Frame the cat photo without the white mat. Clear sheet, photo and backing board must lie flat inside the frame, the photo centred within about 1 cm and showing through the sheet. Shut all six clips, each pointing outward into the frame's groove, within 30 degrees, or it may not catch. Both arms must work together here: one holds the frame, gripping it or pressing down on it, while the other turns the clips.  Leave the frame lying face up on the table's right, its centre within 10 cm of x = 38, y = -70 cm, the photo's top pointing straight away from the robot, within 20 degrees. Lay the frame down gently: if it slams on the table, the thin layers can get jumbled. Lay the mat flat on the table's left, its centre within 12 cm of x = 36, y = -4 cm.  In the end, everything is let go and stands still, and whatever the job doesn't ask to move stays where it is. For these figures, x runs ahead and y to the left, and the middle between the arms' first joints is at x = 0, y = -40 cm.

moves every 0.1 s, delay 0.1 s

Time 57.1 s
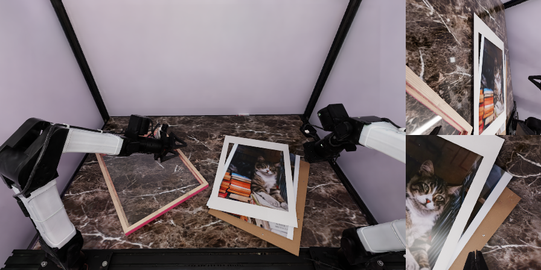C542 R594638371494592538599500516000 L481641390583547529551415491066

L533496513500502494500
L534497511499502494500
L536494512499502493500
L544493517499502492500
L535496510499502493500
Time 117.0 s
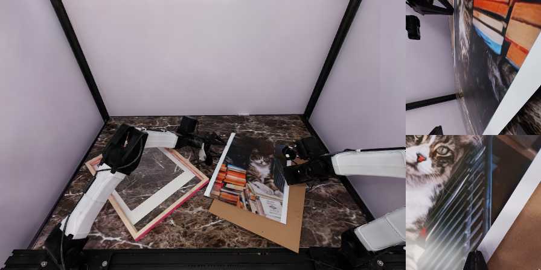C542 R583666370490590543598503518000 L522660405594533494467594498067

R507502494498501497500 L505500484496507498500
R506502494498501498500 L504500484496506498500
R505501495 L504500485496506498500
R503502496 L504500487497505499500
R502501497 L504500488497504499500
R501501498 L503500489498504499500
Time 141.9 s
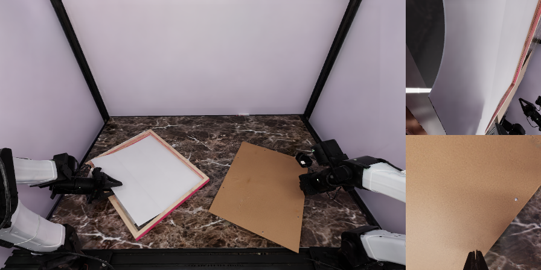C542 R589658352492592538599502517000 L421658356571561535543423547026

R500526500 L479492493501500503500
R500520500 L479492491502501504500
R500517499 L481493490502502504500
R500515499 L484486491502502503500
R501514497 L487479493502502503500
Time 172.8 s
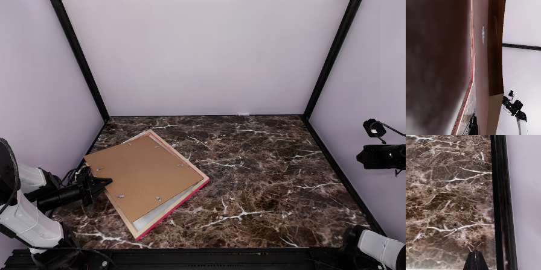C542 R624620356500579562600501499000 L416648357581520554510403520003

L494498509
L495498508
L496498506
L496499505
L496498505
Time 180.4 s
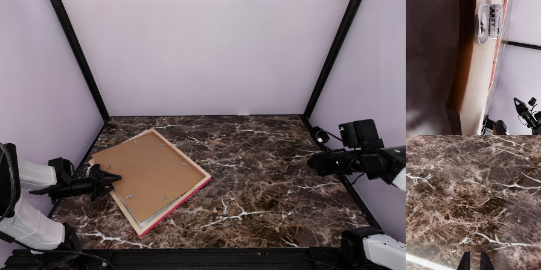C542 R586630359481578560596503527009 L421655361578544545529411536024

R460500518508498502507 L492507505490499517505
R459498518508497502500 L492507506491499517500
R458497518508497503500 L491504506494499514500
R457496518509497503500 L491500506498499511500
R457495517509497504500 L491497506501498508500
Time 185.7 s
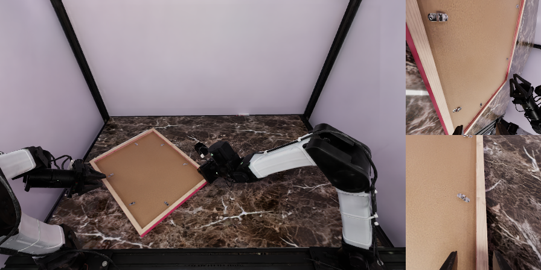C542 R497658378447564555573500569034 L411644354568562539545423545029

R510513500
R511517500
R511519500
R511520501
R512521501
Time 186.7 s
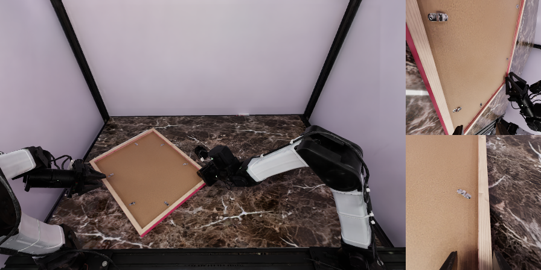C542 R497662378446563555572501570034 L411644354568562539545423545029

R512511500
R512511500
R510509500
R506504501
R503502500
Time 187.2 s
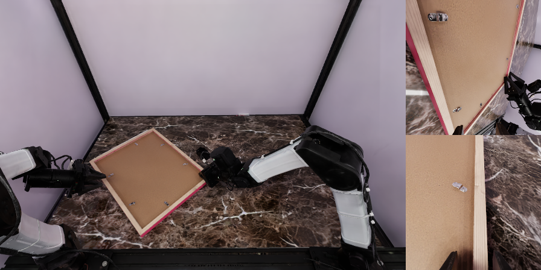C542 R499664378447564555572501569034 L411644354568562539545423545029

R502502499
R502502499
R502502499
R502502499
R502502499
R502502499
R502502499
R502502499
R502502499
R502502499500500499466
R502502499500500499466
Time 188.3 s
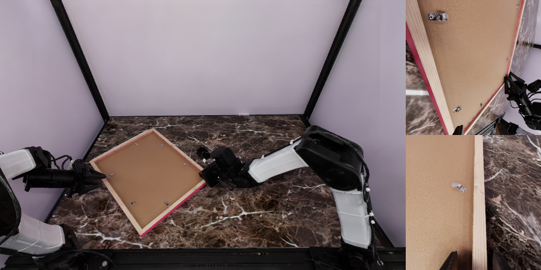C542 R499664378447564555572501569019 L411644354568562539545423546029

R502502499500500499481
R501502498499499499487
R501502498499499499487
R501502498499499499487
R501502498
R501502498
R501502499
R501502499
R501502499
R501502499
R501502499
R501502499
R501502499
R501502499
R501502499
R501502499
R501501499
R499500498 L500500500484486491500
R496499498 L500499500468471482500
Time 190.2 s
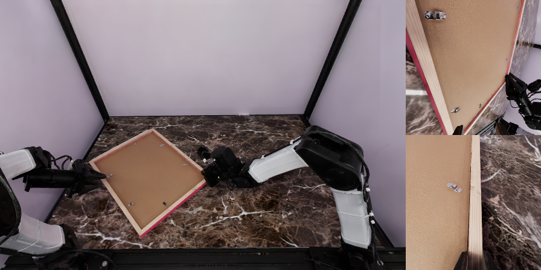C542 R499664378447564556573501569014 L411644354568563539544423547029

R493498497 L500499500454458474500
R491497496 L499499501447451470500
R487497495 L498499501444448468500
R485497495 L498499501442446467500
R482497494500499501490 L492503507455457482500
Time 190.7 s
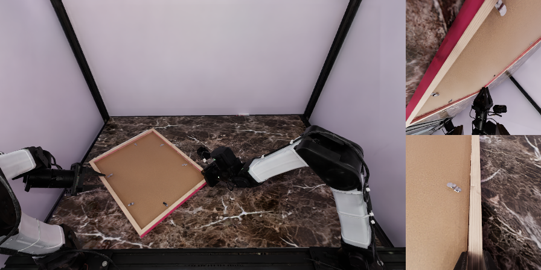C542 R499664378448565555573500569014 L411645354567563539485460590029

R479497493 L487505513467469497500
R477498491 L480507518477480511500
R474498491501498502490 L476506524484485519500
R472498491501498503490 L472507525487487522495
R472498491502497503490 L471508524488487524495
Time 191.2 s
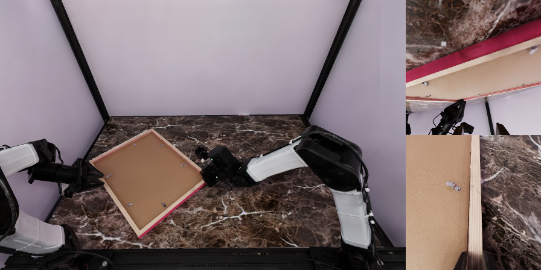C542 R497665377449566555573500568014 L408648358555577532462489592028

R472499491502498504490 L471508523488487524495
R472500491502498504490 L471507523489486525500
R474500492502498504490 L470506524490485525500
R477500493501498504490 L469505524490484525500
R480500494501498504490 L468504525491484525500
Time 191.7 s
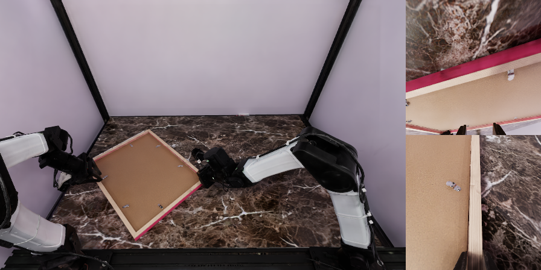C542 R495665376449566555573499569014 L401652363531592522454494589023

R481500494501498504490 L468503525492483525500
R481500494501498503490 L469502524493482525495
R481500494501499503490 L469502523493482524495
R483500495501499503490 L474499519496485519500
R486500495501499503490 L480502512497489514500
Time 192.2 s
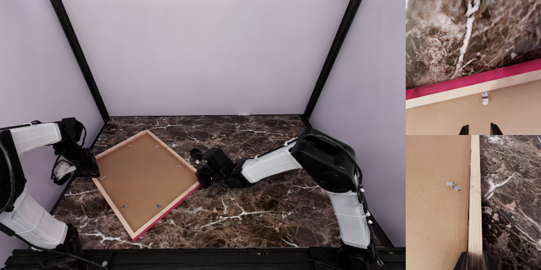C542 R493664376448566555572499569014 L394656370506599513443493582018

R489500496501499503490 L486503506497493509500
R492500497 L490505505497496506500
R494500498 L493506505497497505500
R494500498 L494504505498498504500
R495500498 L494502506499498504500
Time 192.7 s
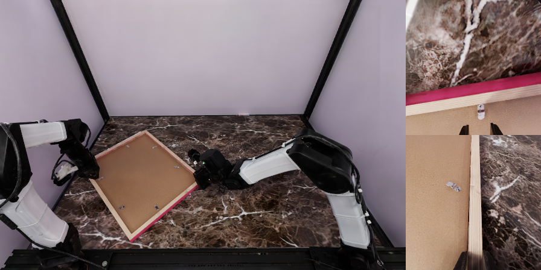C542 R491664375447565555572499569014 L392660368503600506439497579018

R496500499 L495502506499499504500
R496500499 L495503506499499504500
R497500499 L494500507500499504500
R497500499 L494497507501499505500
L494495508501499505500
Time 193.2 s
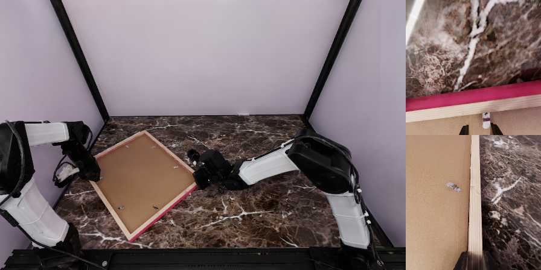C542 R491664375447564556572500569014 L392662368503600503439500579018

L494495508502499505500
R498500499 L494495508502499505500
L494495509502499505500
R498500499 L495495508502499504500
L496497506
L498499502
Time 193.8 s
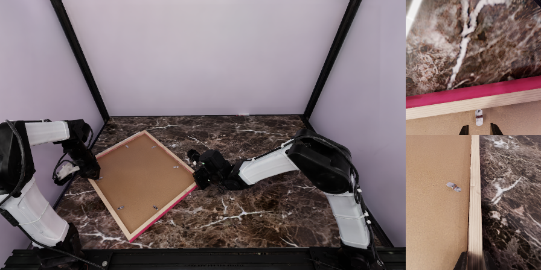C542 R490664375447564556572500569014 L391661370499600505439496579018

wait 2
R498500499
hold
L501503501499501499500
L501506501498501499500
L502508502497501499500
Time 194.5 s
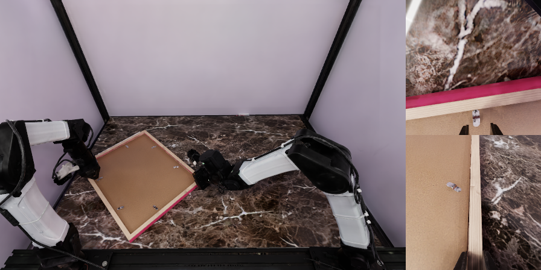C542 R490664375447564556572500569014 L390661370499600504438496579018

L502507502497501499500
L502503502
hold
hold
R498500499
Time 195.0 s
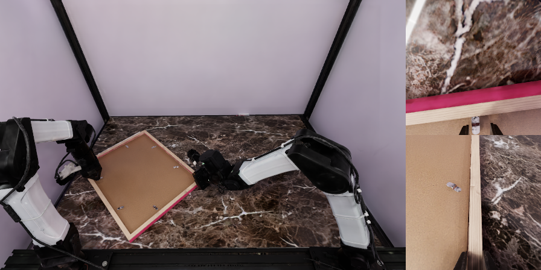C542 R490664375447564556572500569014 L391663371499600501439499579018

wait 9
L500503499499500500500
L500506498498500500500
L500507497
L500510496496500499500
L501512495495500499500
L501512495495500499500
L500509497497500499500
L500505498
L500504498
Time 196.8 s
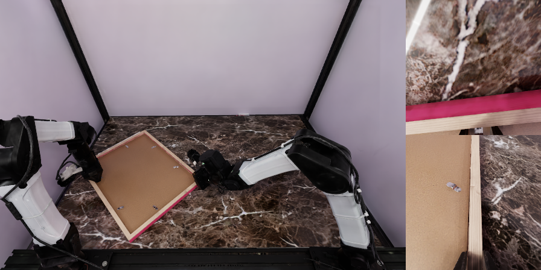C542 R490664375447564556572500569014 L391666370500600498439502579018

L500504498
L500504498
L500503498
L500503498
L500503498
L500503498
L500503498
L500503498
L500503498
L500502498
L501502498499500500489
L501502498499500500489
L501502497498500500494
L499502497
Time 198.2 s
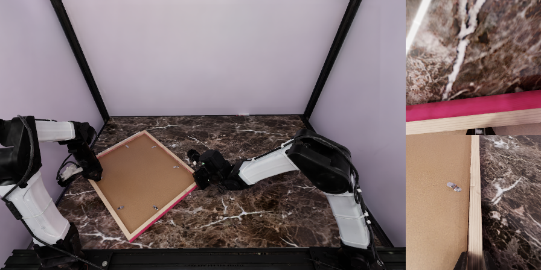C542 R490664375447564556572500569014 L391666370500600497439502579007

L499502498
L499502499
L500502499499507500500
L501503499499515500500
L501503499499533500500
L501503499499549500500
L501503499499561499500
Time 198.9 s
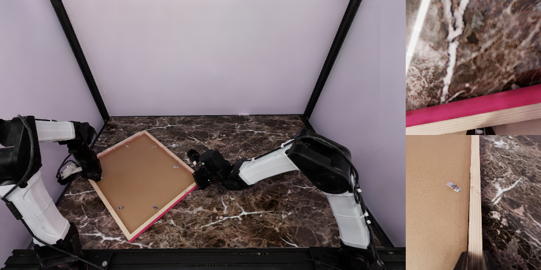C542 R490664375447564556572500569014 L391666370500600497457502590007

L501503499499567499500
L501503498500569499500
L501503498500571499500
L501503498500572499500
L501503497499573499500
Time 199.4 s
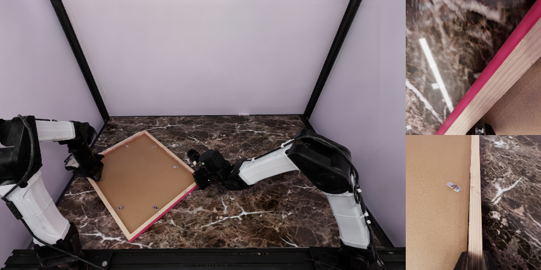C542 R490664375447564556572500569014 L391666370501600497534503594007

L501503498499573499500
L501503498500573499500
L501503497499561499500
L500504497499549499500
L500504497499552499500
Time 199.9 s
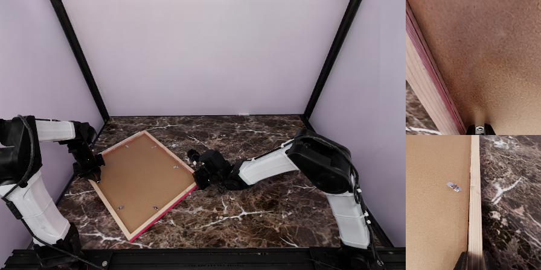C542 R490664375447564556572500569014 L392666370501600497590501544007

L501504497499560499500
L501504497499569498500
L501503497500574498500
L500504497500577499500
L500504497500578499500
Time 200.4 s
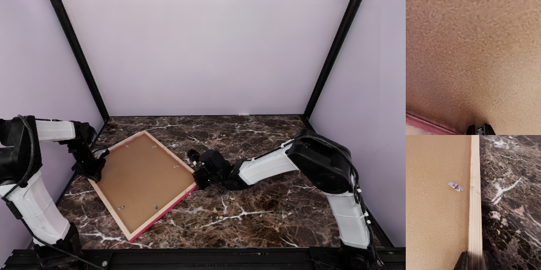C542 R490664375447564556572500569014 L392666370502600497596497471007

L500504497500557499500
L500504497500537500500
L500504497499519500500
L500504497499510500500
L500504497499505500500
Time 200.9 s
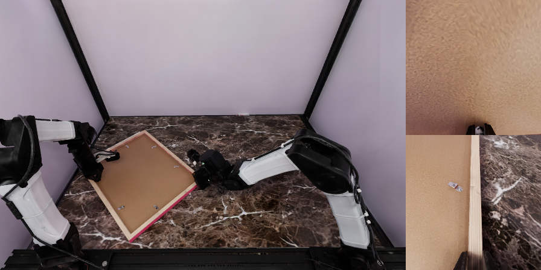C542 R490664375447564556572500569014 L392666369501600496572496430007

L500504497
L500504497
L500504497
L500504497
L500504497
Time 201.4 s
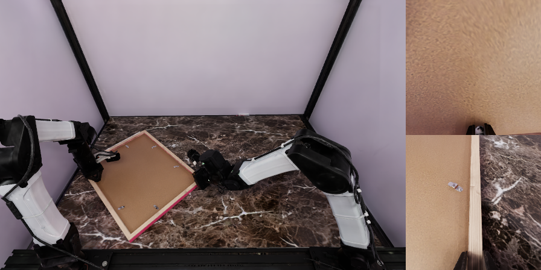C542 R490664375447564556572500569014 L392666369501600496570496428007

L500504497
L501504497
L501504497
L500504497499500500509
L500504497499500500509
L500504498500500500507
L498504500
L498504500
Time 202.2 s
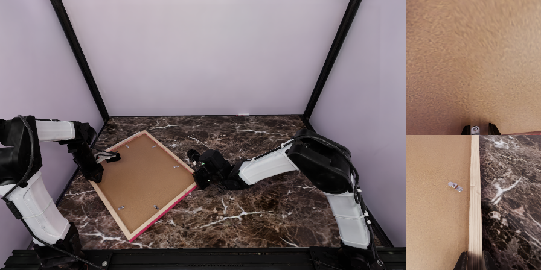C542 R490664375447564556572500569014 L393666369503600495570495428015

L498504500
L498492504505500503500
L497481508510500503500
L496471510513500504500
L495462513517500504500
L496460513517500504500
L496464511515500504500
L498475508511476501500
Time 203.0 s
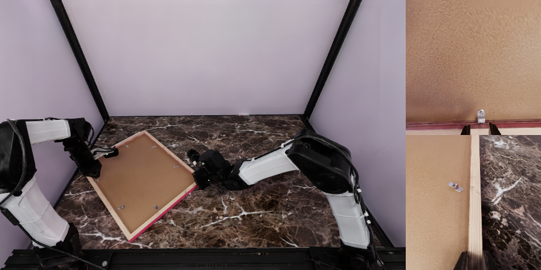C542 R490664375447564556572500569014 L392658371501600507569505428016

L498483505508453497500
L497487505507432494500
L497487504507421492500
L497487504507416491500
L497487504507413491500
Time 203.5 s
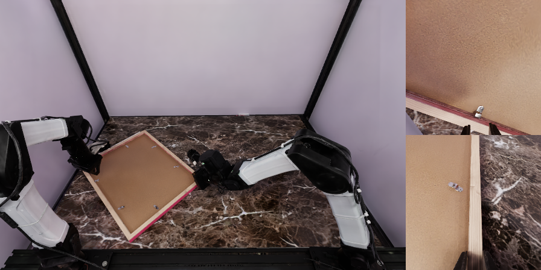C542 R490664375447564556572500569014 L392657372500600509599501485016

L498487504507412491500
L498487504507411490500
L497487504507410490500
L498487504507410490500
L498487504507410490500
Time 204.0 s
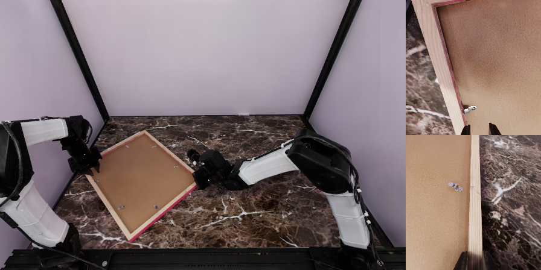C542 R490664375447564556572500569014 L391657372499600509566494575016

L498487505507410490500
L509488495507431492500
L521488485507452493500
L531487477508470495500
L536484476509481495500
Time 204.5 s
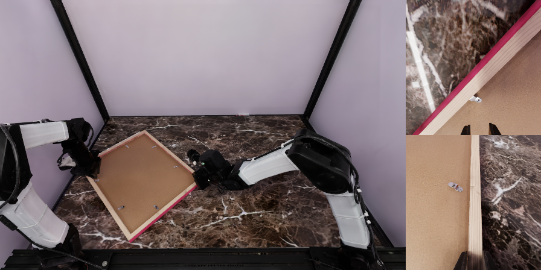C542 R490664375447564556572500569014 L396658366500600508497492600016

L536485478510487495500
L535489478509489495500
L535491477508492495500
L536491477508494495500
L535491477508495495500
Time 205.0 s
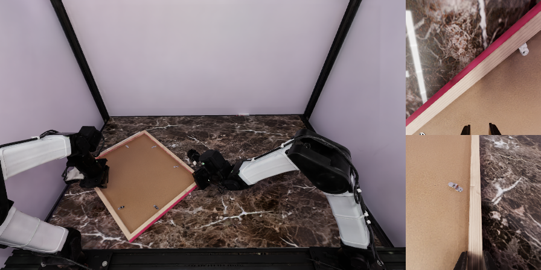C542 R490664375447564556572500569014 L410656355503599513490487599016

L535492477507497496500
L532493478507498496500
L527494480506499497500
L521494483505498497500
L512494491505496498500
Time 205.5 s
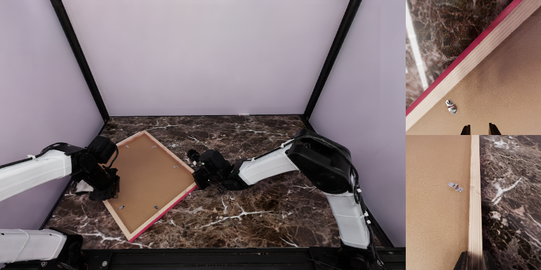C542 R490664375447564556572500569014 L423656345509598518495483598016

L504500494501495500500
L498506496498495502500
L496508496496496504500
L496509496496497504500
L496507497497497504500
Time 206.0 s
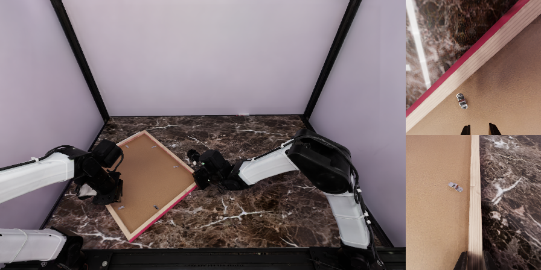C542 R490664375447564556572500569014 L425658343507599512493488599016

L496505498498498503500
L496505498498498503500
L496505498498498503500
L497502499500498503500
L497499500501498502500
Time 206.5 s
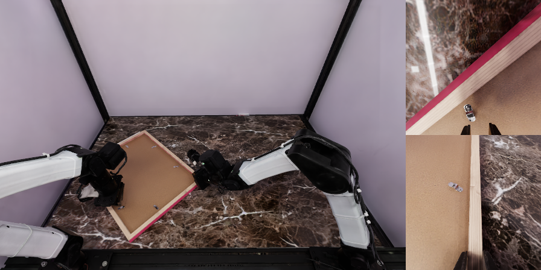C542 R490664375447564556572500569014 L424662341505600506493495600016

L498497501503498502500
L498497501503498501500
L498496502503498501500
L498497501503498501500
L498496501503498501500
L498497501
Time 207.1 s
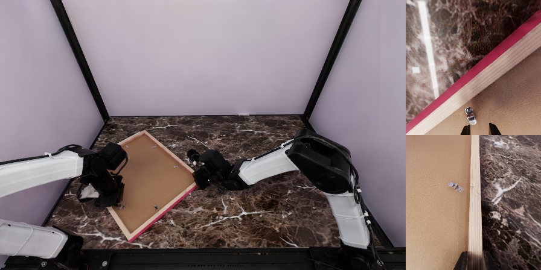C542 R490664375447564556572500569014 L424662341503600507492494599016

L499497501
hold
hold
hold
hold
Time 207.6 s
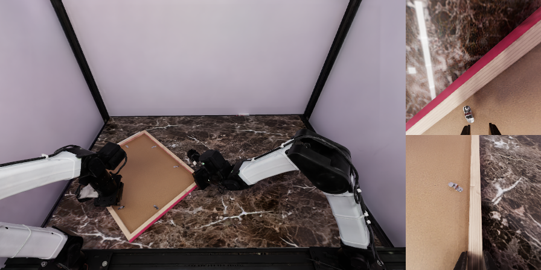C542 R490664375447564556572500569014 L423661342503600509491492599016

L499505497497501501500
L499509495494501502500
L498512494493501503500
L499510495494501502500
L500508496495501502500
L500508496495501502500
L500510496494501502500
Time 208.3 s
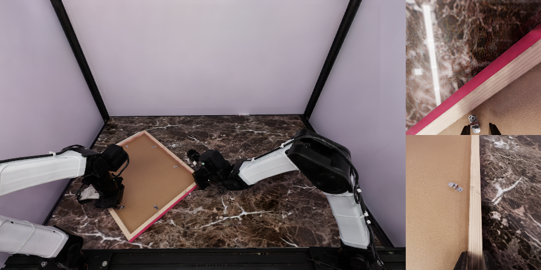C542 R490664375447564556572500569014 L423664340500600502492498600016

L499510496494501502500
L499508497496501502500
L500505498
L500503499
L500503499
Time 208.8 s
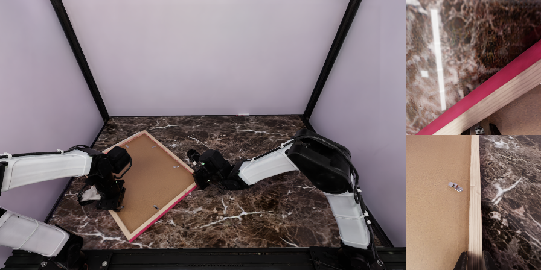C542 R490664375447564556572500569014 L422666339498600498492502600016

L500503499
L500503499
L500503499
L500502499
L500502499
L500502499
L500502499
L500502499
L500502499
L500502499
L502502499
L504502499
L504502499
L503502499
L503502500498499499491
L503502500498499498491
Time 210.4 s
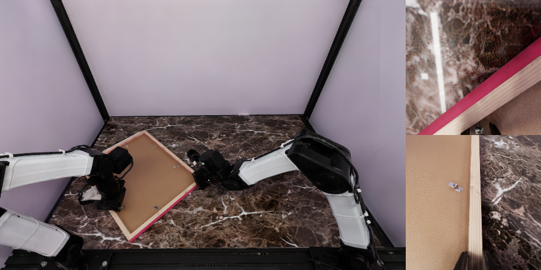C542 R490664375447564556572500569014 L422666339496600499493501600012

L503502498498499498495
L503502498
L503502499
L503502499
L502502498498507498500
L502503496498515498500
L502503497497535497500
L502503497497552497500
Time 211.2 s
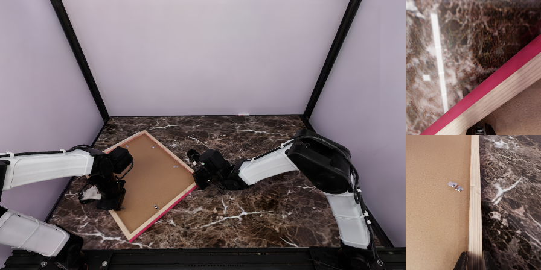C542 R490664375447564556572500569014 L422666339496600498502502600008

L502503497497566497500
L502503497497572497500
L502503497497576497500
L502503496497578497500
L501503496497565497500
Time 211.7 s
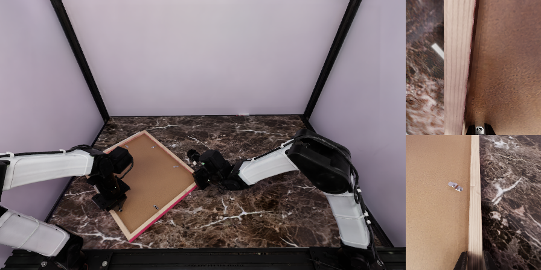C542 R490664375447564556572500569014 L423666339496600498572504569007

L500503495497553497500
L500503495497555497500
L500503495497563497500
L501503495496571497500
L501503495496575497500
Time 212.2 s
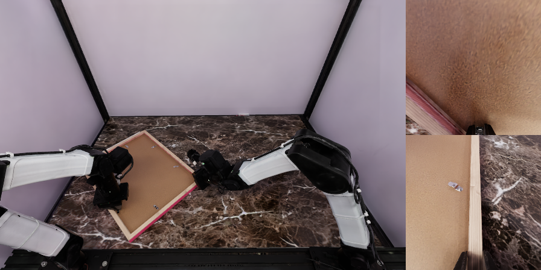C542 R490664375447564556572500569014 L423666339497600498600504507007

L501503495496577497500
L501503495496578497500
L501503495497558497500
L501503495497538497500
L501503495497520498500
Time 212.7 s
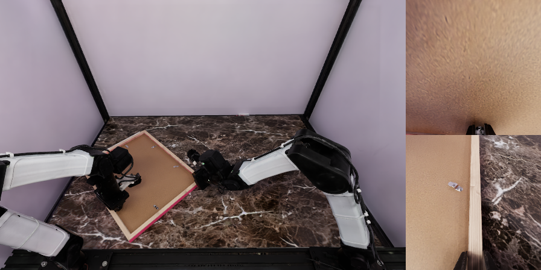C542 R490664375447564556572500569014 L423666339497600498577501436007

L501503495498511498500
L501503495498506498500
L501503495498504498500
L501503495498502498500
L501503495498501498500
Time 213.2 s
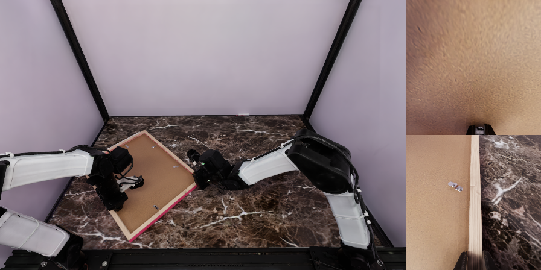C542 R490664375447564556572500569014 L423666339497600498571501429007

L501503495
L501503495
L501503495
L501503495
L501503495
L501503495498500498509
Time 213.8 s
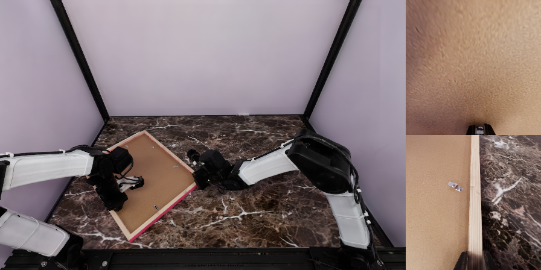C542 R490664375447564556572500569014 L423666339497600498570500429007

L501503495498499498509
L501503495498499498507
L501503494497499498500
L502503494497500498500
L502503494497500498500
L504493499503500495500
L506483505509500492500
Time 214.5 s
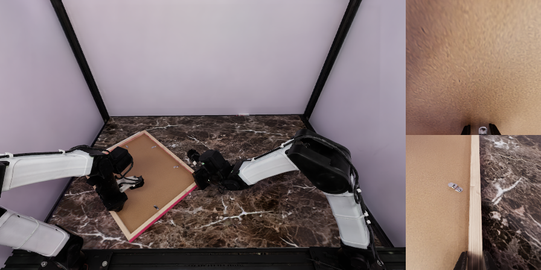C542 R490664375447564556572500569014 L423666339497600499570501429015

L508475508513500490500
L510468515517500489500
L509471514515499491500
L506476511512499493500
L504484508509522499500
